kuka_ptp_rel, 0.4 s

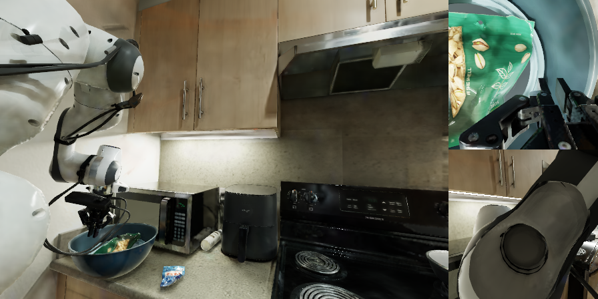R joints 14 23 28 -119 -4 151 18, 461 431 136, 3 22 -98, -43 89 19, 15. Camera -25 -299 424, 93 37 7, 37 -93 3

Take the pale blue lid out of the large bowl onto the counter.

PTP_REL {A1 3.37, A2 4.59, A3 -3.20, A4 1.41, A5 -2.61, A6 4.24, A7 3.05}
GRIP(14.9)
